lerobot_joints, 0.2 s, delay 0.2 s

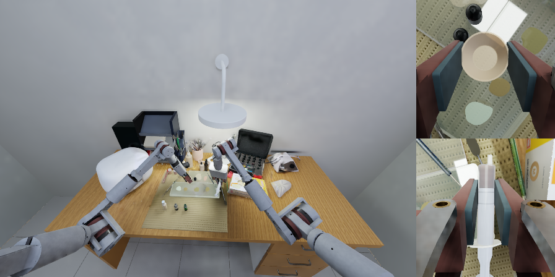R joints 147 -103 -119 -64 5 108 49, 628 -64 69, 29 -10 -95, -31 -95 1, 13. L joints -124 -89 131 -88 -28 93 11, 662 118 65, 19 -29 -94, -85 -53 0, 35. Torso joints 515. Base. Camera 110 0 734, 82 0 -57, -1 -100 -1
{"right_j1.pos": 146.7, "right_j2.pos": -102.7, "right_j3.pos": -119.3, "right_j4.pos": -64.4, "right_j5.pos": 5.0, "right_j6.pos": 107.8, "right_j7.pos": 48.7, "right_grip.pos": 17, "left_j1.pos": -124.1, "left_j2.pos": -89.5, "left_j3.pos": 131.1, "left_j4.pos": -88.5, "left_j5.pos": -28.2, "left_j6.pos": 93.4, "left_j7.pos": 11.2, "left_grip.pos": 44, "t1.pos": 515.0, "forward.pos": 0.0, "left.pos": 0.0, "turn_left.pos": 0.0}

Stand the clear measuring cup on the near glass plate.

{"right_j1.pos": 146.2, "right_j2.pos": -104.5, "right_j3.pos": -120.3, "right_j4.pos": -64.6, "right_j5.pos": 3.0, "right_j6.pos": 110.6, "right_j7.pos": 58.7, "right_grip.pos": 9, "left_j1.pos": -122.5, "left_j2.pos": -89.2, "left_j3.pos": 132.6, "left_j4.pos": -91.1, "left_j5.pos": -28.4, "left_j6.pos": 94.0, "left_j7.pos": 12.2, "left_grip.pos": 36, "t1.pos": 515.0, "forward.pos": 0.0, "left.pos": 0.0, "turn_left.pos": 0.0}
